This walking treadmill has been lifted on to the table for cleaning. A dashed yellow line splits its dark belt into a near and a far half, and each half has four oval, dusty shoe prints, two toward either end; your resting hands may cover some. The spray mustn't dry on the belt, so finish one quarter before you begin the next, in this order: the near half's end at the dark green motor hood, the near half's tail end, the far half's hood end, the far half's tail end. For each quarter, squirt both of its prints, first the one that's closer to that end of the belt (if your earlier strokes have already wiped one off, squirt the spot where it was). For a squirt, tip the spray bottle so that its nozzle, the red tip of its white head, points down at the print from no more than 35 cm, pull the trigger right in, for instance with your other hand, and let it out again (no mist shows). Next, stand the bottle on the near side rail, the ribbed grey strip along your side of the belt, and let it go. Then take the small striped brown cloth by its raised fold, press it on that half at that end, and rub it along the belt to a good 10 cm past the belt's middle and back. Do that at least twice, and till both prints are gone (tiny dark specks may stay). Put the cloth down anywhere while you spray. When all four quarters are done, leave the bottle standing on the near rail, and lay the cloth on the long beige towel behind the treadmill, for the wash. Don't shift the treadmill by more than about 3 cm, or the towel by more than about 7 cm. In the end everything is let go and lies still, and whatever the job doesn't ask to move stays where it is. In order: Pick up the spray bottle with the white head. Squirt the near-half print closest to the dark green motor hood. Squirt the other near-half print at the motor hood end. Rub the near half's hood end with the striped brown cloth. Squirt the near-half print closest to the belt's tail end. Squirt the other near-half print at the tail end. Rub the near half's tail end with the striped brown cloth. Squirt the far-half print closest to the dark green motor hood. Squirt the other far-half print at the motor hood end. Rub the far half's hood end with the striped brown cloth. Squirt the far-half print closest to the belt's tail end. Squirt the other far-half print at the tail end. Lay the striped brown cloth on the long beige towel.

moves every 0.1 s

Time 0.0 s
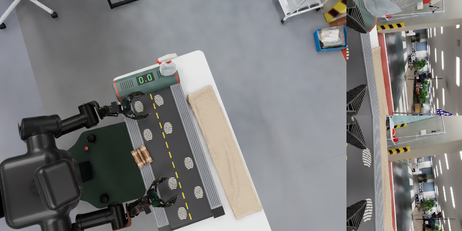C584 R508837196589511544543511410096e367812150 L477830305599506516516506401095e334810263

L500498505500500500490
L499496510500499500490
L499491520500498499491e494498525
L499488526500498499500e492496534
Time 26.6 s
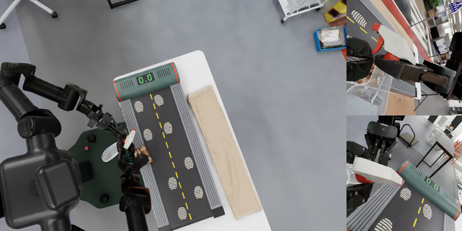C584 R438817257479556580573563475030e465726139 L442822256572533439431524432000e321766321

R496488481497501500490 L500464476495505492500
R494485479 L500470480496504494500
R492483479 L500477485496503495500
R492481480 L500480488497503496500
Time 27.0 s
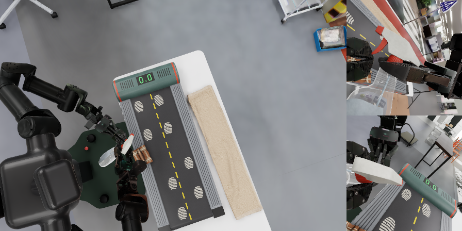C584 R437809250480557579573563473030e461720130 L442815251571527435430525433000e321766321

R491480480 L501489494499502498500
R490479481 L502497501
R495486489 L500505503
R499495497 L499506503
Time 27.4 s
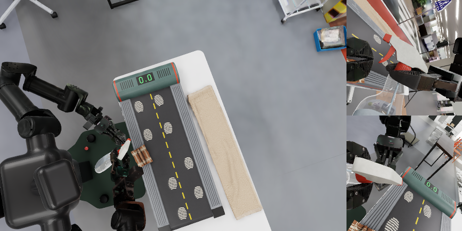C584 R435803245479558579573563473030e456715123 L443812249571525434429526434000e321766322

R499500498 L499505503
R498501499 L500504502
R499500499 L500503501
hold
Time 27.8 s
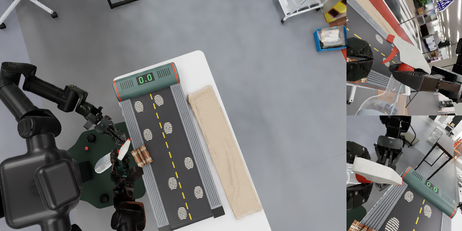C584 R435803245479558579573563473030e455716122 L442813250571526434429526434000e321766322

hold
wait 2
R502501496502499498490
R505503492503498497490
R510505485505497495490
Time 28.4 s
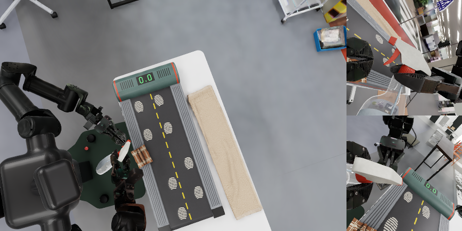C584 R435803242479556580576561478030e454717119 L442813250571526434429526434000e321766322

R514507479507496492490
R519508475508497491490
R520508473509496491490
R521507473509495490490
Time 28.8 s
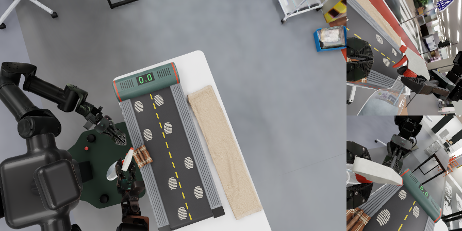C584 R441806232479548585586551492030e446725106 L442813250571526434429526434000e321766322

R522507473509496489490
R524504474511496489490
R524502474511495489490
R525502474511495489490
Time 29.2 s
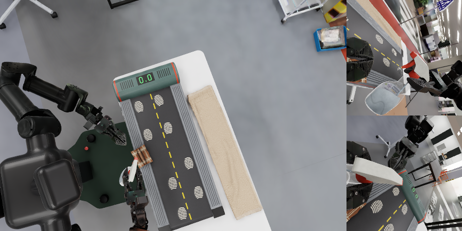C584 R449806221478538590593535508030e437733096 L442813250571526434429526434000e321766322

R525500475511495488490
R526500475511495488490
R525498476511495488490
R525498478510495488490
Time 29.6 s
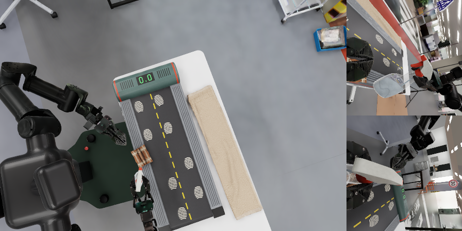C584 R458805211475526593597515521030e434738094 L442813250571526434429526434000e321766322

R524497480510495489490
R519503485507496491490
R514509489505497494490
R507513494503498497490
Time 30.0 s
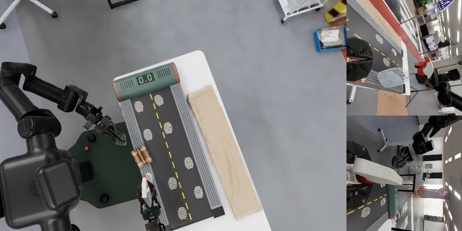C584 R465806205472520594596501528030e439741098 L442813250571526434429526434000e321766322

R504517498
R501514500
R501510500
R501501501508500502540
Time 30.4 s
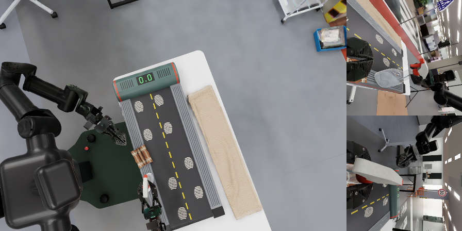C584 R465810205472519594596501528030e443743100 L442813250571526434429526434000e321766322

R501497502516501504540
R499502500510500503537
R497508499501500502519
R501501498500494500506
